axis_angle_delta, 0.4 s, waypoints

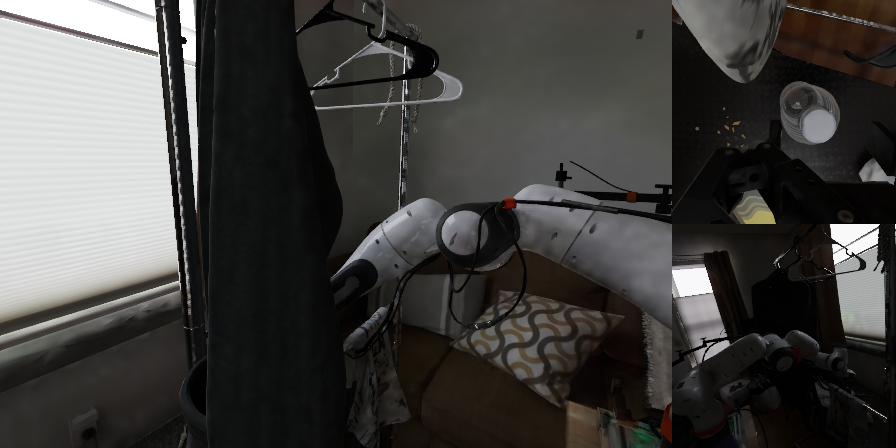R 692 57 225, -19 -5 -98, -25 97 0, 63. Camera 192 588 838, 59 -79 -19, -80 -60 0

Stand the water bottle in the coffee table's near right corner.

position: 0.0 0.1 -3.3; rotation: 0.33 -0.59 0.74 0.8
